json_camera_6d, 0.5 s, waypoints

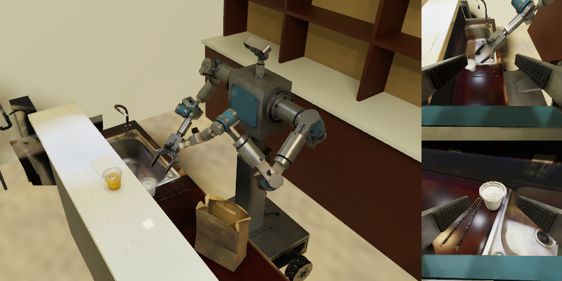R -280 159 2036, -49 84 -24, -80 -34 49, 92. L -105 19 1808, -37 19 91, 87 -28 41, 92. Base. Camera 1393, 0 -83 -56
{"right": {"position": [-0.280, 0.159, 2.036], "rotation": [-0.331, -0.435, -0.837, -0.803, -0.335, 0.492], "gripper": 0.092}, "left": {"position": [-0.105, 0.019, 1.808], "rotation": [-0.327, -0.943, 0.059, 0.869, -0.276, 0.410], "gripper": 0.092}, "base": [0.000, 0.000, 0.000]}

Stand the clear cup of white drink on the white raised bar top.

{"right": {"position": [-0.320, 0.247, 2.032], "rotation": [-0.323, -0.437, -0.839, -0.803, -0.343, 0.487], "gripper": 0.093}, "left": {"position": [-0.105, 0.020, 1.808], "rotation": [-0.327, -0.943, 0.060, 0.869, -0.275, 0.411], "gripper": 0.092}, "base": [0.000, 0.000, 0.000]}
